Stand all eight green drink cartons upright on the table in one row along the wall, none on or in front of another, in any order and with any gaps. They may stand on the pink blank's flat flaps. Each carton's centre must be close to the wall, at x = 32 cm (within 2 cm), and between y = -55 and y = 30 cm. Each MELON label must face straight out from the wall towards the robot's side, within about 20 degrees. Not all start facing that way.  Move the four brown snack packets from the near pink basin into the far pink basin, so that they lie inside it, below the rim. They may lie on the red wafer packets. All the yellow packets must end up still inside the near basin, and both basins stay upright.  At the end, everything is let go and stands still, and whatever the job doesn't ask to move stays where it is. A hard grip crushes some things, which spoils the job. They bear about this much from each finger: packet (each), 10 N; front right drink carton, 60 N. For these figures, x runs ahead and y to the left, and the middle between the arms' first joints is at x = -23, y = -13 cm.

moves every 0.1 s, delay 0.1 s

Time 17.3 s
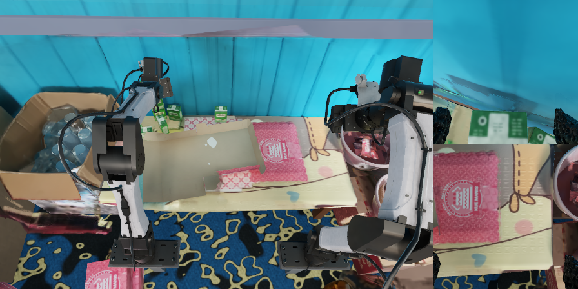C557 R591634357502588548600499496094 L442672426478566572596501529080

L499517496496501499500
L499520495495501499500
L499518497496501499500
L500515498496501499500
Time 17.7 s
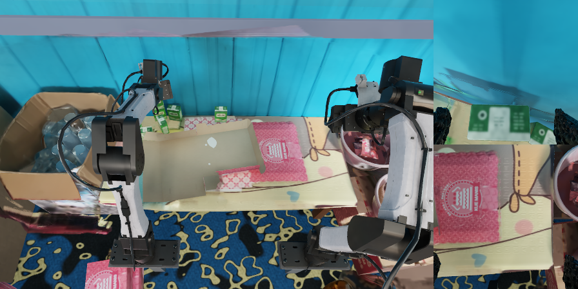C557 R591634357502588548600499496094 L442675425479567571596500528080

L499517498496501499500
L499517498496500500500
L499520497495500500500
L499522497495501500500
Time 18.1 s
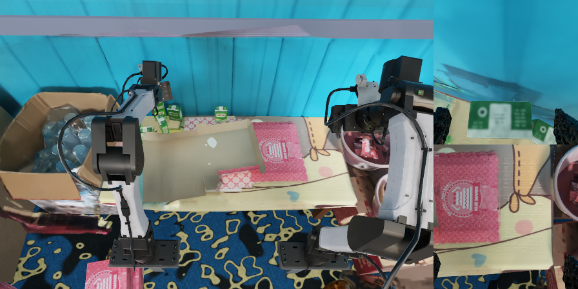C557 R591634357502588548600499496094 L442676425480568570596500527080

L499522498495501500500
L499520498495500500500
L499517499496500500500
L500517500496500500500
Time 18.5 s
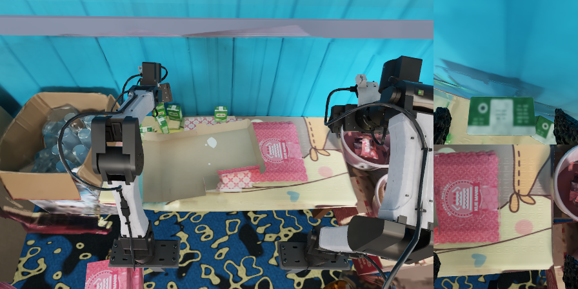C557 R591634357502588548600499496094 L442678424481569570596500526080

L500517500496500500500
L500517500496500500500
L500516500496500500500
L500516500496500500500
L500512499
L500506499
L499500499
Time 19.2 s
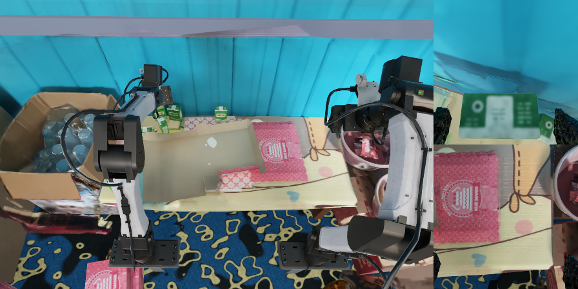C557 R591634357502588548600499496094 L442682424481571568597501526080

hold
hold
hold
L501500499500500500463
L501500499500500500463
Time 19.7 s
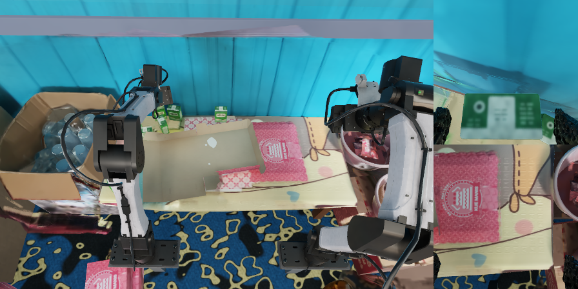C557 R591634357502588548600499496094 L442682424481571568596501526071

L500499499500500500481
L500500499500500500494
L500500499500500500494
L500500499500500500494
L500486497500500500504
L500473495
L488460494500502500500
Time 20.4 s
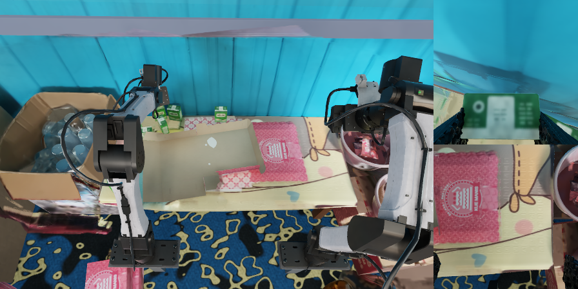C557 R591634357502588548600499496094 L442682424481572567596501526049

L477449493501504500500
L463451497503507500500
L457455501507509500500
L458463504508512500500
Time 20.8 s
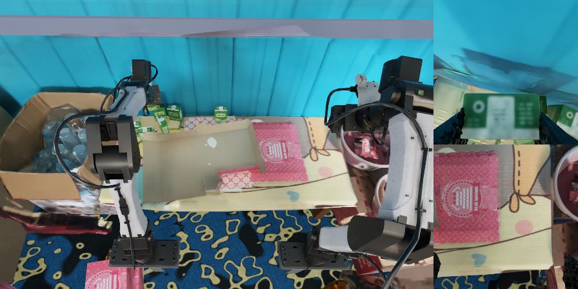C557 R591634357502588548600499496094 L433679421484576563597501524049

L469479506508513500500
L478491509508513501500
L488496511508512501500
L498511513508510501500
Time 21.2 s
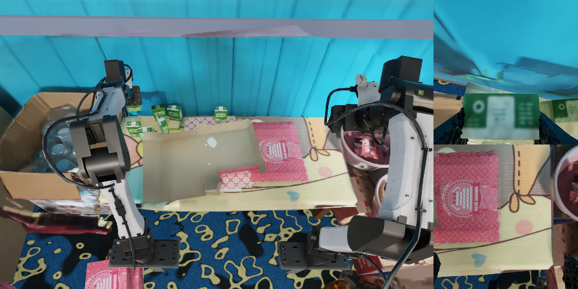C557 R591634357502588548600499496094 L420679419489576564598500518049

L504523514508508500500
L507529515507506500500
L505527516507504500500
L503516518508503501500
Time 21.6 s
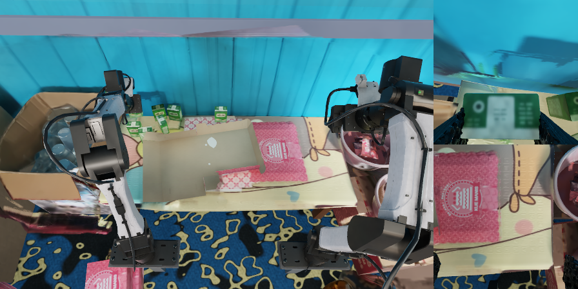C557 R591634357502588548600499496094 L420689419493577564599499512049

L502507519509502501500
L502504518509502501500
L503503516509502501500
L503504513507502501500
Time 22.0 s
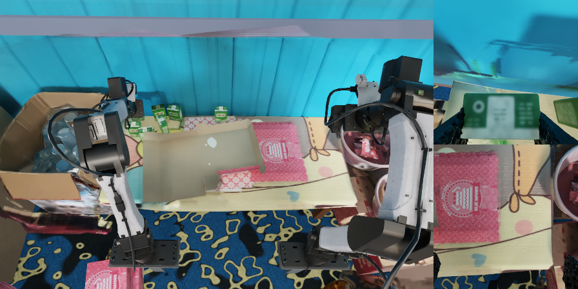C557 R591634357502588548600499496094 L419695421493576565599499511049

L503503512507502501500
L503501512507502501500
L503501512507502501500
L503502512506502500500
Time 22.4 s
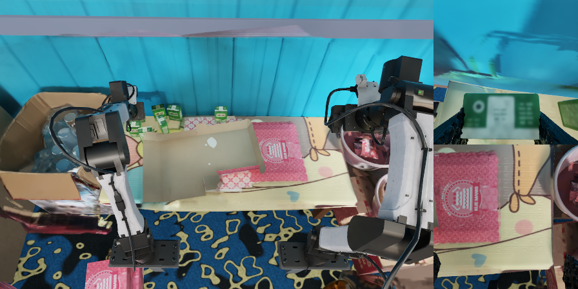C557 R591634357502588548600499496094 L419699421493575566599500511049

L503501511506502500500
L504500510505502500500
L504499508504502500500
L504499508504502500500
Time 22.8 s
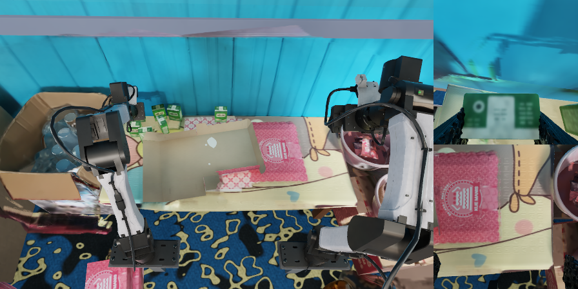C557 R591634357502588548600499496094 L419699422493574567599500511049

L504499507504501500500
L504499507504502500500
L503499506503501500500
L502499505
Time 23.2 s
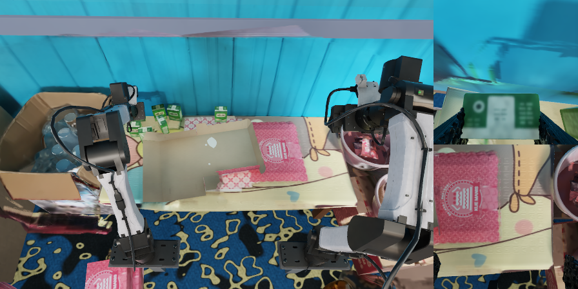C557 R591634357502588548600499496094 L419699423493573568599500511049

L502499503
hold
hold
hold
